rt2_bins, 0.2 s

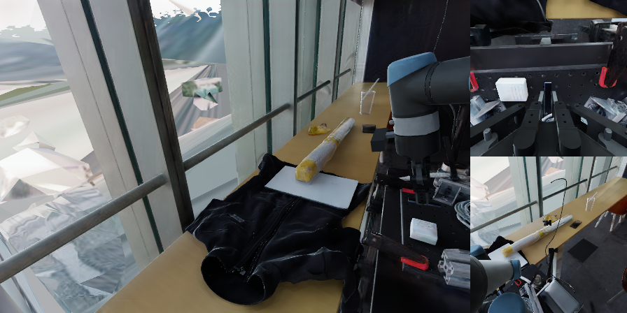R 196 -8 175, -26 -1 -97, 1 -100 0, 10. Camera 265 581 510, 56 -72 -42, -81 -58 -9

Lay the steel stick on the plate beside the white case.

0 127 128 119 128 128 128 254
